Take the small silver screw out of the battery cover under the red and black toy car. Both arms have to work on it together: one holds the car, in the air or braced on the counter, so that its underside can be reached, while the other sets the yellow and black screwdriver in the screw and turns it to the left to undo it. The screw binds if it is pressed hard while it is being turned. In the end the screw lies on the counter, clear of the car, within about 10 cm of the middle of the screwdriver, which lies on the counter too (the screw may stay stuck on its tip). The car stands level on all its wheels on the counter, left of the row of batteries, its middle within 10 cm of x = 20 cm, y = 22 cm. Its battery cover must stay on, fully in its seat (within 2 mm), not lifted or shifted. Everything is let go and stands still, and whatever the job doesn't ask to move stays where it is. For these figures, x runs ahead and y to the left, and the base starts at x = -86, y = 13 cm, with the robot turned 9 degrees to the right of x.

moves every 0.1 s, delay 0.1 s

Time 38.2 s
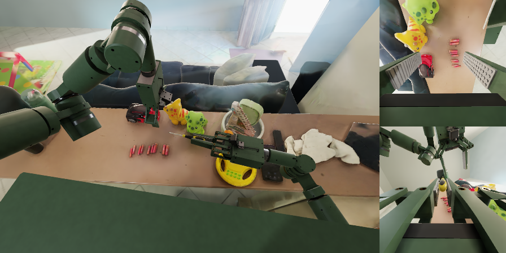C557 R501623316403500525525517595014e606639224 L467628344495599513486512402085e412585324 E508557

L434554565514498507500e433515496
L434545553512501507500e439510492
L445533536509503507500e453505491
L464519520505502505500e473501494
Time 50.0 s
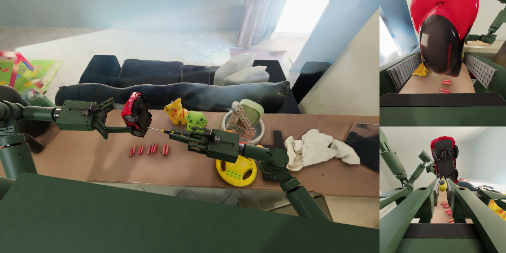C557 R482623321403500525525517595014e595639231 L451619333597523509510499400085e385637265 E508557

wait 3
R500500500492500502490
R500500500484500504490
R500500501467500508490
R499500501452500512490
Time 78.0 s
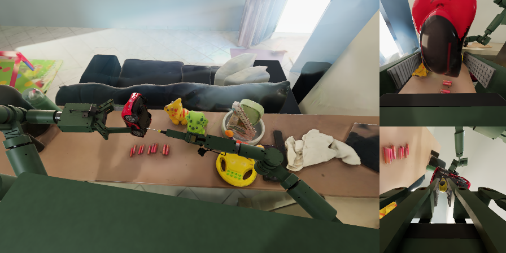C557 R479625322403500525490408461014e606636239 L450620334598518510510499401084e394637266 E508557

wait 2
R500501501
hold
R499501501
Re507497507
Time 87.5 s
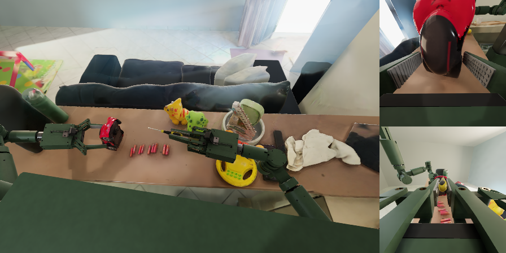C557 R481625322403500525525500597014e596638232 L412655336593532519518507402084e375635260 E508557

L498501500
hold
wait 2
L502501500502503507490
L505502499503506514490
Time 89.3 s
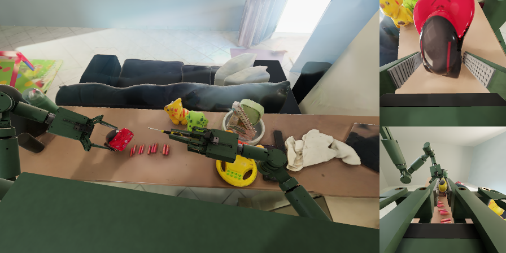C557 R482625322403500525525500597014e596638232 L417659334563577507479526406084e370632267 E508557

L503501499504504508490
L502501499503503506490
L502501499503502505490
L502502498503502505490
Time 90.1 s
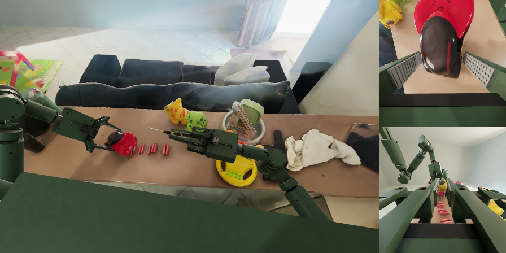C557 R482625322403500525525500597014e596638232 L418660333549587511466530411084e369632267 E508557

hold
L501501499501501502490
L501501499502502504490
L502501499503502504490
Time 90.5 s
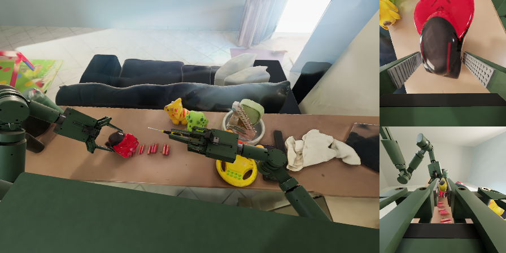C557 R482625322403500525525500597014e596638232 L419661333545588512462531413084e369632268 E508557

L502501499503502504490e505502500
L501501499502502504490e505502502
L502501500502502503490
L502501500502502503490
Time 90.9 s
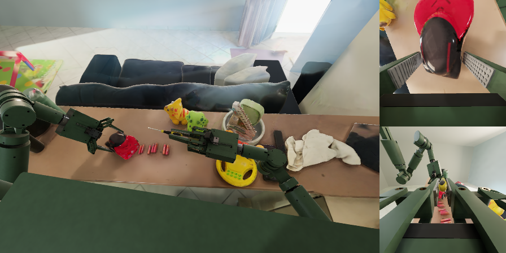C557 R482625322403500525525500597014e596638232 L420661332540591514458532415083e370633268 E508557

L501500499502501502490
hold
hold
hold
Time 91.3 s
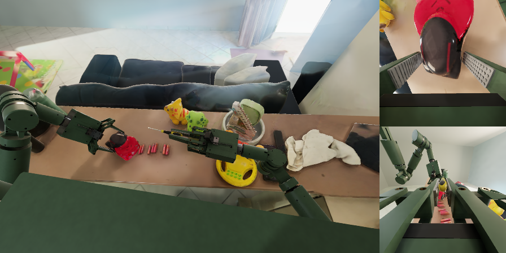C557 R482625322403500525525500597014e596638232 L420661332538591515456532416083e369632268 E508557

hold
L480502513504499505490e491496501
L435503540512499516490e472487500
L402497554517500524490e460480498
L419491541514501521490e468483497
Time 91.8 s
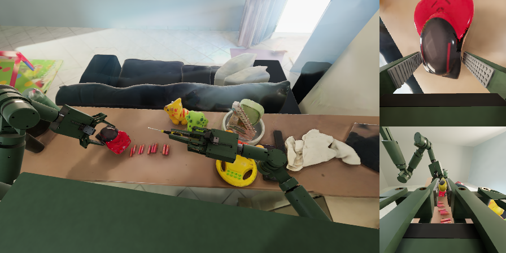C557 R482625322403500525525500597014e596638232 L401662344523593527451535420083e363630268 E508557

L465494516505500509490e487492499
L495499502
hold
hold
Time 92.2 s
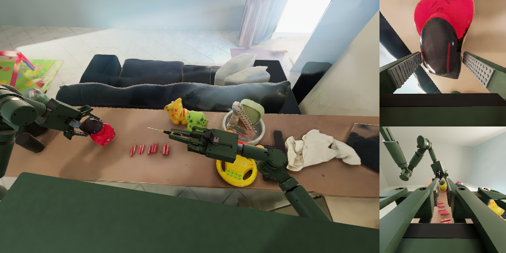C557 R482625322403500525525500597014e596638232 L387660351511593535446535423083e356626268 E508557

hold
R493506502499500499490e497499503
R476521504497501497490e486498505
R455538503496501495490e472496505
R439552497495501493490e462494506
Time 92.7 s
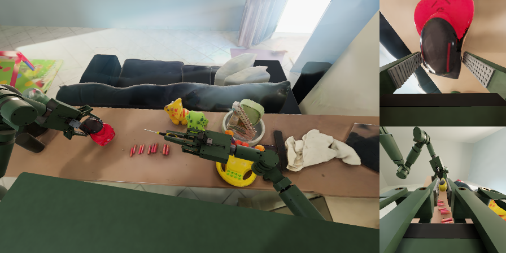C557 R474633323404504526526502596014e592638233 L387660351511593535446535423083e356626268 E508557

R431558488495500491490e459491505
R431555479497499490490e457488505
R439546475499498489490e461487503
R452536475500498491490e469488502
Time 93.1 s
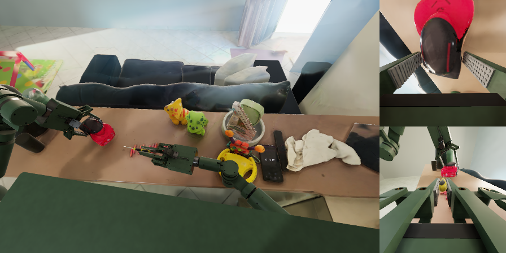C557 R446657317406520526527503596014e575634236 L387660351511593535446535423083e356626268 E508557

R471518484501498495490e482492501
R489507493e493497501
hold
hold
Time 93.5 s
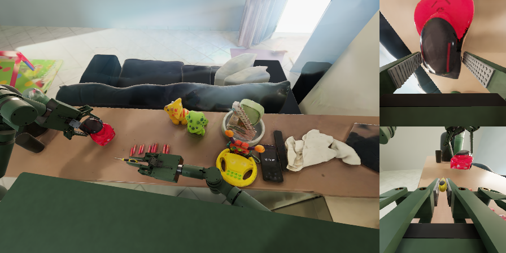C557 R435664311407526524525500597014e567631236 L387660351511593535446535423083e356626267 E508557

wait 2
R500503500 L500503500
R500505500 L500505500
R500505500 L500505499
R500505500 L500505499
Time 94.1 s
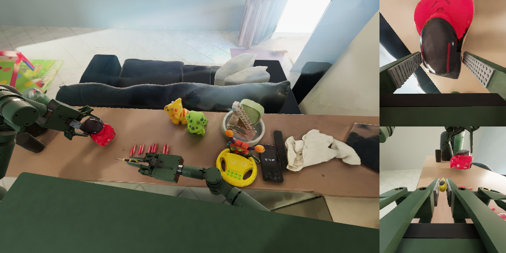C557 R435666312407526524525500597014e567630236 L386661351511593535446535423083e356626267 E508557

R500504500 L500504499
R500503500 L500504500
R500502500 L500503500
R500502499 L500502499
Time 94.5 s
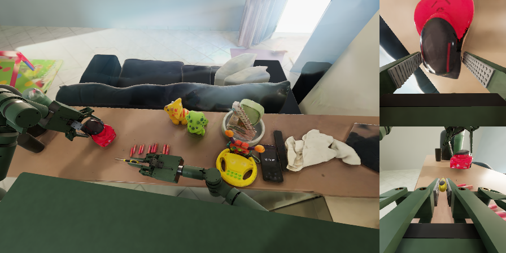C557 R435668312407526524525500597014e566630236 L386663351511593535446535423083e357627266 E508557

R500503499e504501504 L500503500
R500503500e505501504 L500503500e506504498
R500503500 L500502500e507505498
R500502500 L500502500
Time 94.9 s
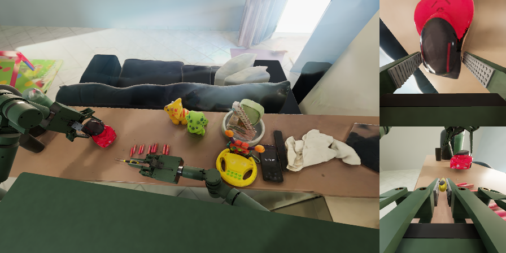C557 R435669312407526524525500597013e567630237 L387664351511593535446535423083e358628265 E508557

R500502500 L500502500
R500502500 L500502500
R500502500 L500502500
R500502500 L500503499
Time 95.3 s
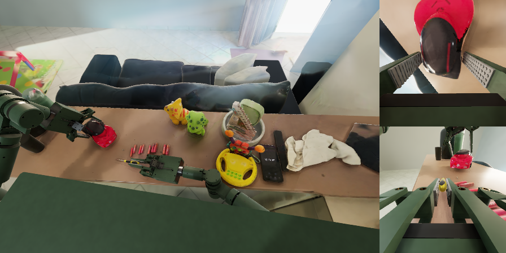C557 R435670312407526524525500597013e567630237 L386664351511593535446535423083e359628264 E508557

R499502500 L500503499
R499503500 L500502500
R500503500e504501503 L500502500
R501502500e506501504 L500502500
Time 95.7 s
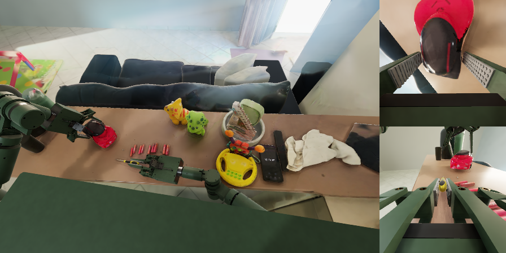C557 R435670312406526524525500597013e566630237 L386665351511593535446535423083e359628264 E508557

R501502499 Le505503499
Le505503499
hold
hold
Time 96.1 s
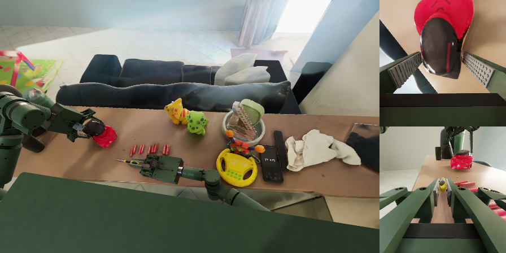C557 R435670312406526524525500597014e567630238 L386665352511593535446535423083e360629264 E508557

R500501500500500500514 L500501499500500500514
R500500500500500500514
R500500500500500500513
R500500500500500500505
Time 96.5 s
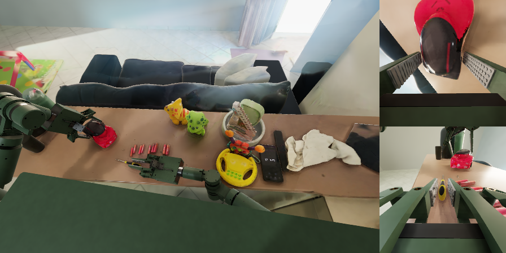C557 R435671312407526524525500597024e567630238 L386666351511593535446535423084e360629263 E508557

hold
hold
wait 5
R501494500 L499495499
R503488499 L499490497
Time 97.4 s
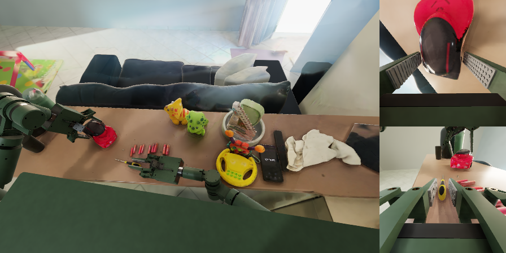C557 R435671312407526524525500597025e568630238 L386666351511593535446535423085e360629264 E508557

R504487499 L499488497
R504487499 L499487497
R503488499 L499487498
R503488500 L499488498
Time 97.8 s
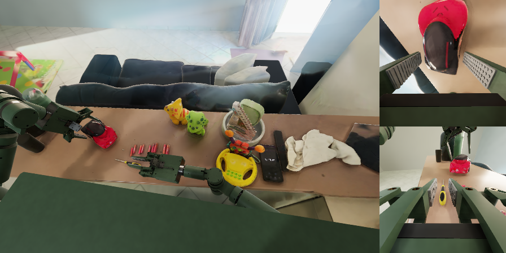C557 R437665311407526524525500597025e573632239 L386661349511593535446535423085e359628265 E508557

R505488500500500500508 L499488499
R506488499500500500508 L499487500
R506488499500500500507 L499487500e505500510
R506488499 L500487500e506500510
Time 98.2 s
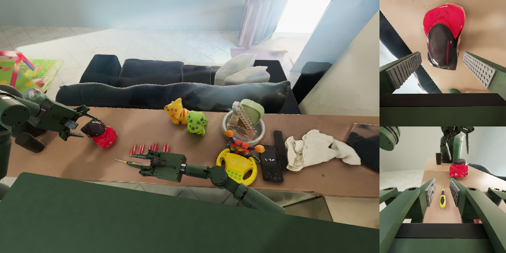C557 R439659311407526524525501597031e577633241 L386656348511593534446535423085e359627269 E508557

R506489499 L501487501
R506489499 L500487500
R503494499 L499492501
L500498501
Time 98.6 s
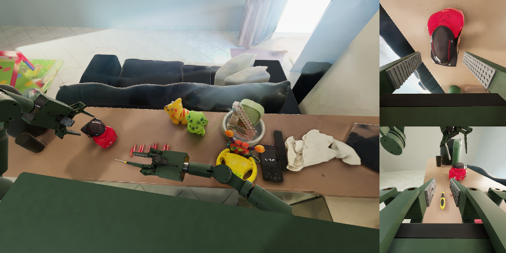C557 R441655310407526524525501597032e581633243 L386651348511593535446535423085e360626272 E508557

Re504499504
Re504499504
hold
hold
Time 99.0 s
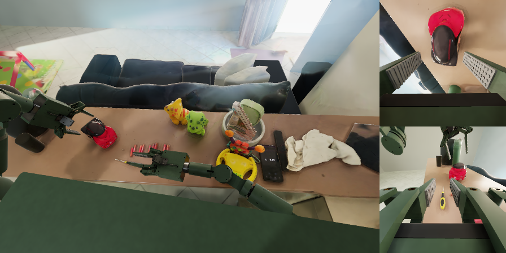C557 R441655310407526524525500597032e582633243 L386651348511593535446535423085e360626273 E508557

hold
hold
hold
hold
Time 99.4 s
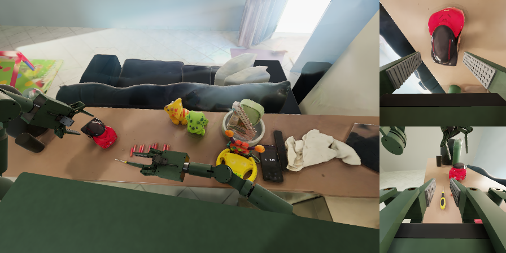C557 R441655310407526524525500597032e582633243 L385651348511593535446535423085e360626273 E508557

hold
hold
hold
hold
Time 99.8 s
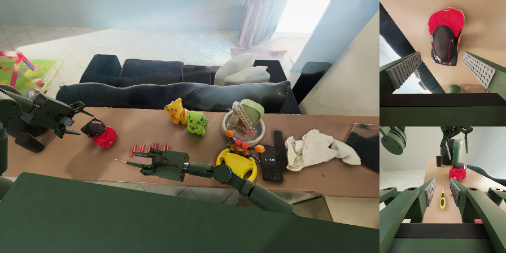C557 R441655310407526524525500597032e582633244 L385651348511593535446535423085e360626273 E508557

hold
hold
hold
hold
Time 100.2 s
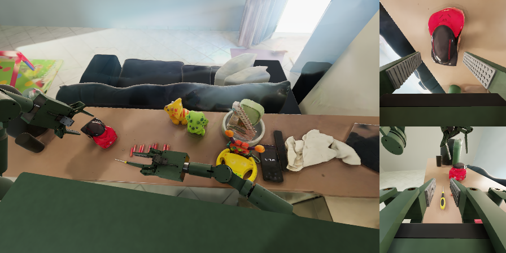C557 R441655310407526524525500597032e582633244 L385651348511593535446535423085e360626273 E508557

hold
hold
hold
hold
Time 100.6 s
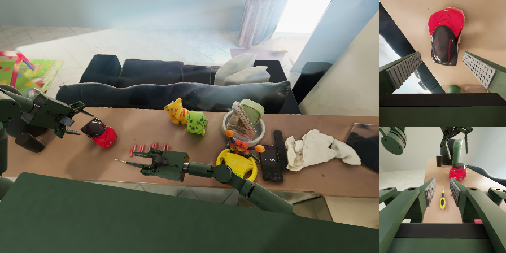C557 R441655310407526524525500597032e583633244 L385651348511593535446535423085e360626273 E508557

done
